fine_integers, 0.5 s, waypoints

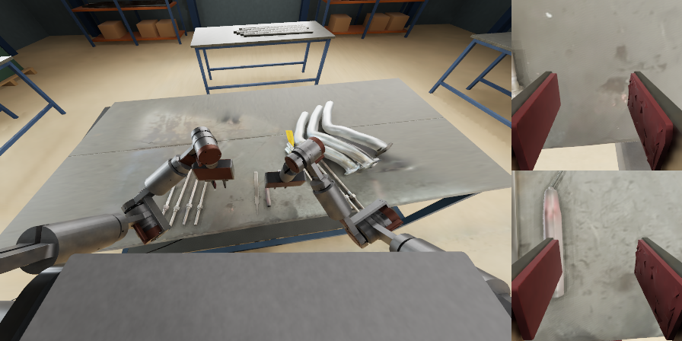R 451 -97 107, 30 2 -95, 6 -100 0, 42. L 450 180 123, 1 0 -100, 3 -100 0, 40. Base. Head 0 54. Camera 60 5 766, 59 1 -81, 0 -100 -2
45136,-9698,10716,-30946,-944,-4840,4219,45044,17980,12294,-31386,-495,-90,4000,0,0,0,-1,9479

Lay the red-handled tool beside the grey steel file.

43998,-13268,11738,-30980,-906,-4783,4202,45066,17976,12294,-31387,-496,-92,4035,0,0,0,1,9478
